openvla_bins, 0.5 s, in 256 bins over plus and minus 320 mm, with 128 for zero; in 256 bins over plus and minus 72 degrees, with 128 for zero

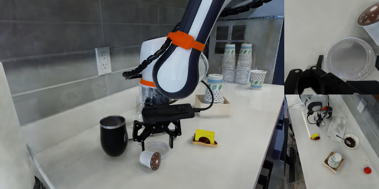R 49 177 601, 4 95 31, -98 9 -15, 88. Camera 368, -4 -95 -31

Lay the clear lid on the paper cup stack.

130 126 126 128 128 128 140
